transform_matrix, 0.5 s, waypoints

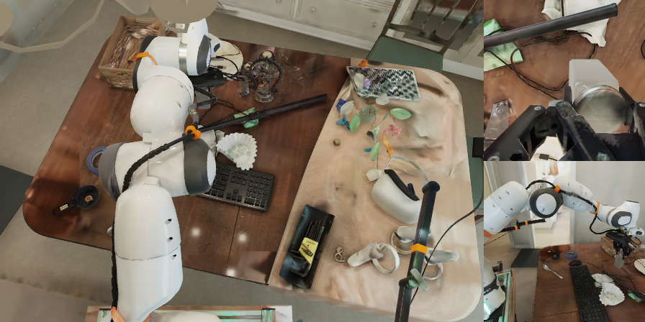R 779 -11 175, 3 1 -100, -12 99 0, 44. Camera 20 -151 1130, 45 0 -89, 1 -100 1
matrix: -0.993 -0.116 0.030 0.779 -0.116 0.993 0.005 -0.011 -0.030 0.002 -1.000 0.175; gripper: 0.044

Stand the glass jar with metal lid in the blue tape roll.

matrix: -0.993 -0.116 -0.003 0.768 -0.116 0.993 -0.003 -0.010 0.003 -0.002 -1.000 0.190; gripper: 0.005
